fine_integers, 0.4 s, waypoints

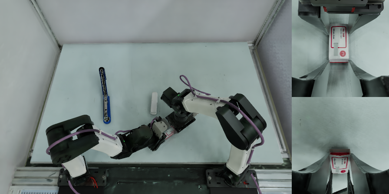R 222 -83 21, 7 -5 -100, -81 -59 -3, 39. L 178 -22 24, 50 -69 -52, -81 -59 0, 35. Camera -170 3 961, 51 4 -86, 2 -100 -4
22183,-8308,2141,27842,-14143,1353,3856,17833,-2240,2411,21413,-10926,12047,3486

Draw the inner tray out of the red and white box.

23812,-10638,2146,27804,-14145,1324,3570,17070,-1105,2332,21480,-10911,12000,3248
